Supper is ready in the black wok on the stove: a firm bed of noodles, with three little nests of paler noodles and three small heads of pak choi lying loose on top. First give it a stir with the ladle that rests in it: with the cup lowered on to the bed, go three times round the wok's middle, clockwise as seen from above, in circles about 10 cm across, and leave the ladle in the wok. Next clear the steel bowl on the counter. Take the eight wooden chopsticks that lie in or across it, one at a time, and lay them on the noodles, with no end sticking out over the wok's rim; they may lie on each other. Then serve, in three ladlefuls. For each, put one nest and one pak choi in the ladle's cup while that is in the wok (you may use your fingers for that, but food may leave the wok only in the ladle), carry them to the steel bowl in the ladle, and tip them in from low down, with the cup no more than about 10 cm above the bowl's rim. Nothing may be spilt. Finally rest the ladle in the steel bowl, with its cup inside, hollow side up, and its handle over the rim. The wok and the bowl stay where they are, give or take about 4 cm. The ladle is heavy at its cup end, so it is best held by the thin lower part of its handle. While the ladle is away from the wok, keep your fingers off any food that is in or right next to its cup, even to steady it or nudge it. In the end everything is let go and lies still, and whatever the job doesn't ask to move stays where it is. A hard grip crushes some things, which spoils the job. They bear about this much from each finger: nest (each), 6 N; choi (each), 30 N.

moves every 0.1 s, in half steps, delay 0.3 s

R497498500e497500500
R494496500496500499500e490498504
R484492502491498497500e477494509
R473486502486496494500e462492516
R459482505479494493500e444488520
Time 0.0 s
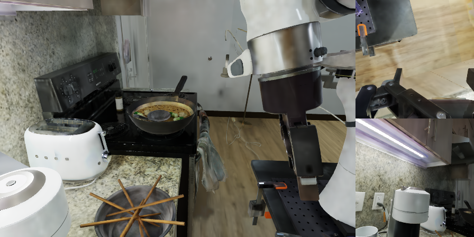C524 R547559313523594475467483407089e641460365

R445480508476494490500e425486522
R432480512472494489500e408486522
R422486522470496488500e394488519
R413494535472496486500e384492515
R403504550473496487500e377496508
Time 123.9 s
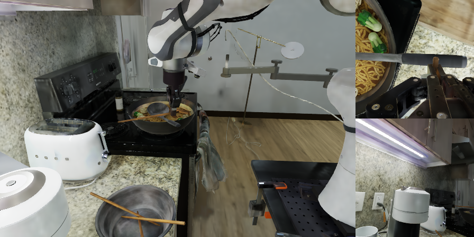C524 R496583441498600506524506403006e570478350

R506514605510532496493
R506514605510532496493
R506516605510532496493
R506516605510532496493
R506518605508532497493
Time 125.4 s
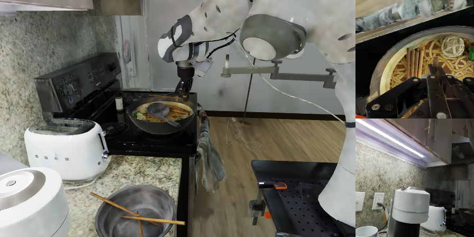C524 R511588496503598519458519411006e552497373

R490558533501506496493
R489556526
R487550521
R486544517
R486540517
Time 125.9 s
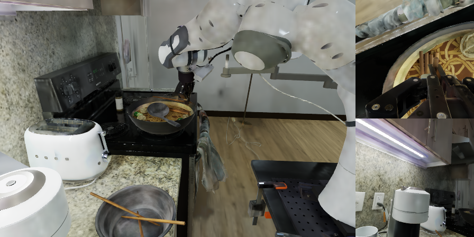C524 R512594500505598519452519414006e550502378

R487538516
R489538517
R489538517
R490532518
R490528518
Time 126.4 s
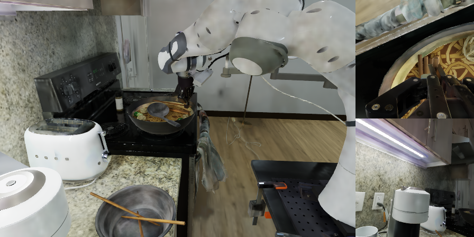C524 R511599500505598519451519415006e549505379

R489522517
R490520516
R490520516
R492518514
R494514511
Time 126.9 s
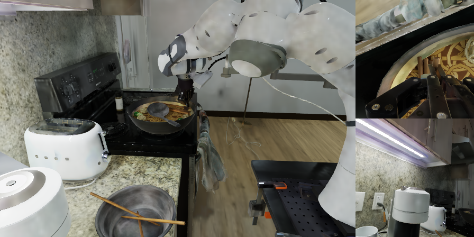C524 R511601501505598519451519415006e548506380

R496508507
hold
hold
R500494497
R503494497
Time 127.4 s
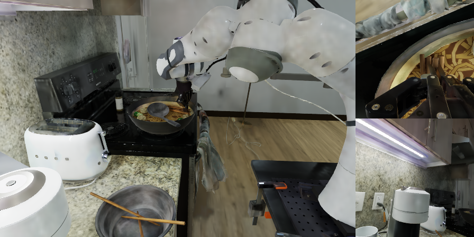C524 R510604503506598520452521414006e547509381

R503496497
R504496496
R503496497
R501496496
R503496494
R503496494
R503496494
R503498494
R501498493
R503500494
R503500494
R503502494
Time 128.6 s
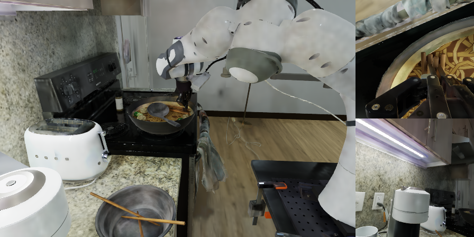C524 R510603503506598520452521415006e547509381

R500502494
R500502494
R499500496
hold
hold
